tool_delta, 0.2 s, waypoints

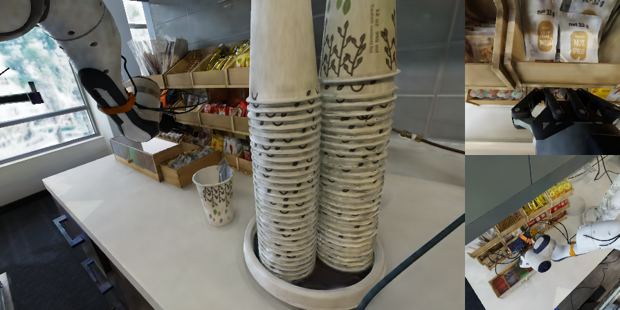R -188 244 856, 54 57 62, 75 0 -66, 32. Camera 331, -4 38 92, 99 11 0

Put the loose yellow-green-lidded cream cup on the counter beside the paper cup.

R496502477500499501468
